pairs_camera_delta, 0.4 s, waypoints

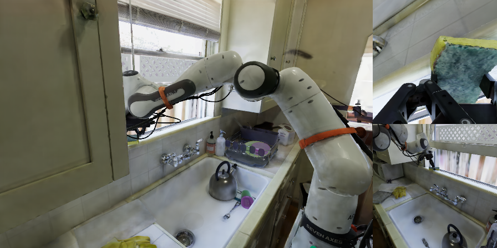R -272 77 898, -15 80 58, -95 4 -30, 57. Camera 626, 3 -96 -29

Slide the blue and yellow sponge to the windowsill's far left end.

position x=-6 y=-1 z=-1 rotation rx=+1.4 ry=+0.2 rz=+1.3 grip=-40
